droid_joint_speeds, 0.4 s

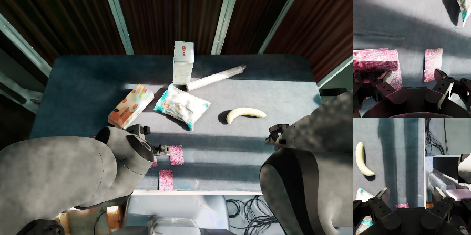R joints -1 -41 0 -152 -1 112 46, 334 -259 315, 2 -1 -100, -100 2 -2, 85. L joints -4 15 -17 -148 -74 162 -3, 400 78 28, 6 -42 -91, 15 -89 43, 85. Camera 217 -5 850, 40 2 -91, 3 -100 -1

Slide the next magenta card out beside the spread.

[0.00, 0.00, 0.00, 0.00, 0.00, 0.00, 0.00, 0.00, -0.08, -0.54, 0.01, -0.26, 0.36, -0.20, -0.53, 0.00]
